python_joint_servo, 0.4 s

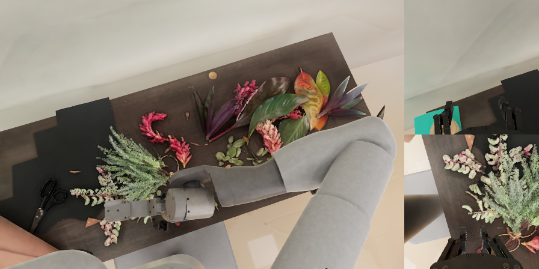R joints 58 50 -102 -134 66 56 -19, 186 -37 140, 8 37 -92, 98 -18 1, 22. L joints 7 25 -19 -116 -9 56 -32, 475 338 249, 81 -19 -56, -25 -97 -3, 72. Camera 115 -140 1018, 26 -8 -96, -28 -96 0
right.servo_j([1.014, 0.877, -1.780, -2.340, 1.160, 0.985, -0.338])
right.gripper.move(0.022)
left.servo_j([0.119, 0.440, -0.326, -2.032, -0.150, 0.970, -0.562])
left.gripper.move(0.072)

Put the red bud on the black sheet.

right.servo_j([0.918, 0.887, -2.016, -2.170, 0.887, 0.767, -0.285])
